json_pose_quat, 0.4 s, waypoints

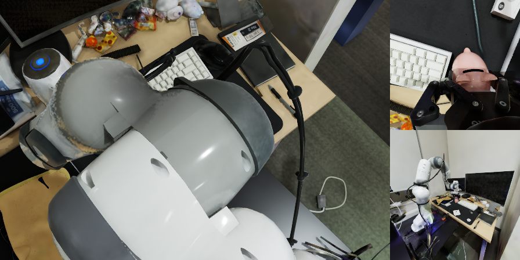R 551 -33 58, 0 0 -100, -10 99 0, 75. Camera 125 12 936, 25 -25 -93, -71 -71 0
{"arm": {"position": [0.551, -0.033, 0.058], "rotation": [0.000, -0.052, 0.999, 0.002], "gripper": 0.075}}

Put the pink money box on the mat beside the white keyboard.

{"arm": {"position": [0.556, -0.034, 0.055], "rotation": [0.001, -0.050, 0.999, 0.001], "gripper": 0.035}}
